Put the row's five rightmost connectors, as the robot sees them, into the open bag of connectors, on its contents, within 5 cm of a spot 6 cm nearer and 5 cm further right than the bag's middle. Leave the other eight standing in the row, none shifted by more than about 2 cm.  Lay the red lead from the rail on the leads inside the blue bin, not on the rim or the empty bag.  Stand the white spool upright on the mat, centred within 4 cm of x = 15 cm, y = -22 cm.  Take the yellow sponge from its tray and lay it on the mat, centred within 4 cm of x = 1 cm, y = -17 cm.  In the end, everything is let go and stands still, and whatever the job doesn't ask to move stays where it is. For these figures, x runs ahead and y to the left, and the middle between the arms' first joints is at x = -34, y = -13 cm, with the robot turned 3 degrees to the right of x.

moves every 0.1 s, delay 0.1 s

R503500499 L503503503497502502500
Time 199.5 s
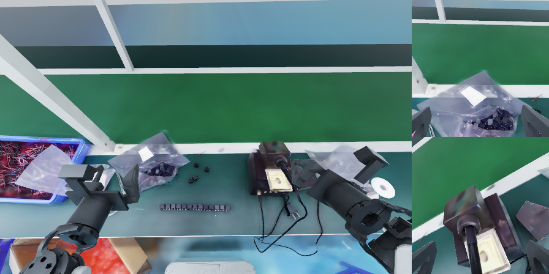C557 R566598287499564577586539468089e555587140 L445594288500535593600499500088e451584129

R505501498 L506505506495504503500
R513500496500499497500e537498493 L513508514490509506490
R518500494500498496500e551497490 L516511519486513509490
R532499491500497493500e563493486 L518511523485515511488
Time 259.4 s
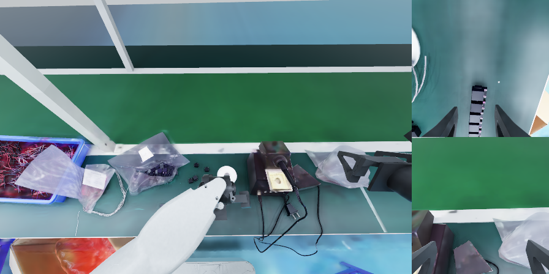C557 R595588294500557582600501499089e631562146 L506642270500600501503501400036e432589192

hold
hold
L501506498499502500500
L501510498500503500500
L501516497500504500500
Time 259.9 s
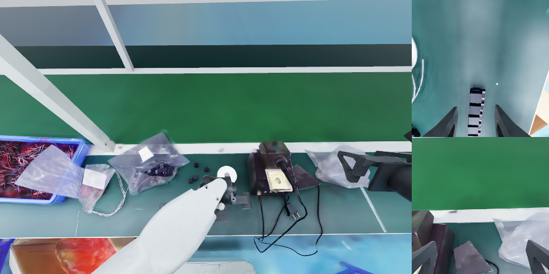C557 R595588294500557582600501499089e631562146 L506643271499600501501501400036e433590191

L503519496499504500500e516505485
L503518495e519506483
L506515493
L505509493
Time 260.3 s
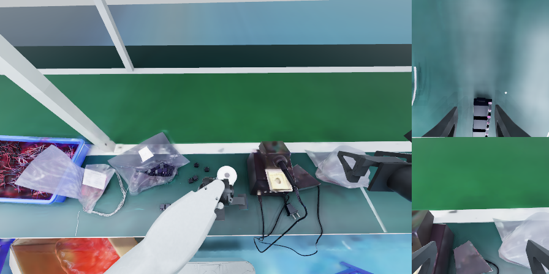C557 R595588294500557582600501499089e631562146 L506649271499600501498501400036e437591188

L501506497
L500503499500500500463e508502493
L500502499500500500463e508502493
L503502496499500499478
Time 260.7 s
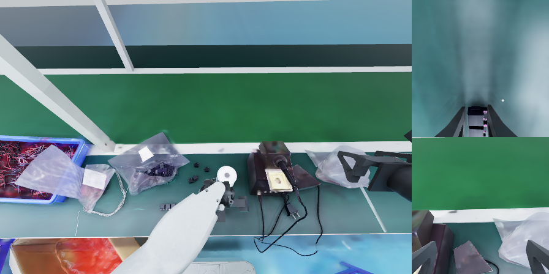C557 R595588294500557582600501499089e631562146 L506650271499600502498502400017e439591186

L504502495499500499483
L502502497499500500483
L501502496499500500483
L501495497
L501489497
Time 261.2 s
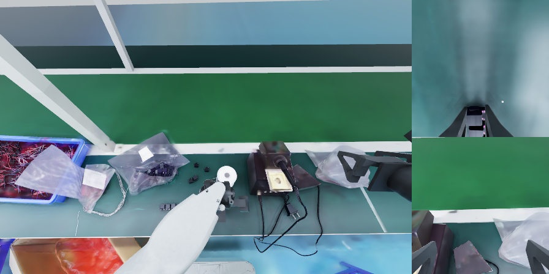C557 R595588294500557582600501499089e631562146 L507650270500600500498500400017e439591186

L496472501500499500490
L490457508
L466460523502497500490e484497506
L445469535503497500490e477495507
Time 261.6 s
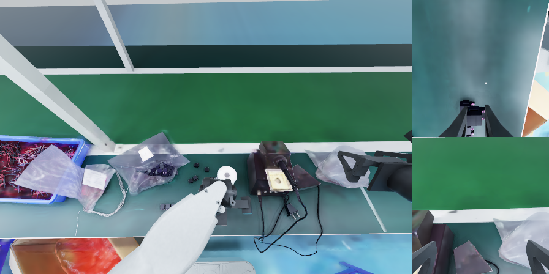C557 R595588294500557582600501499089e631562146 L503637271501600498499498400017e434590187

L432482536503497501490
L432490528500498502490
L433490530
L433488533501498501490
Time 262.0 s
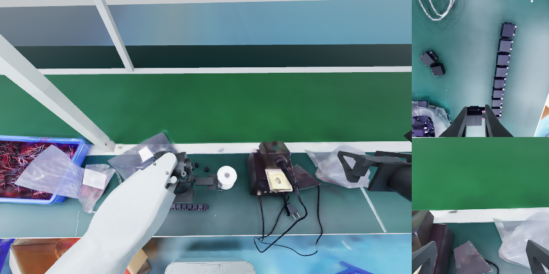C557 R595588294500557582600501499089e631562146 L476632283500600499502499400017e423587190

L437494533501497501490e458482519
L441501531501497501490e459480520
L456513524
L471522520
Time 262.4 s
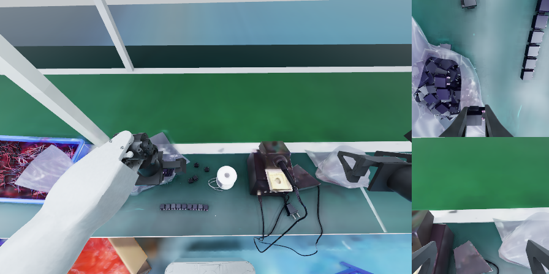C557 R595588294500557582600501499089e631562146 L452634295499600501506501400017e412582195

L494523508
L506519500e497497505
L504510500e491495506
L496503504
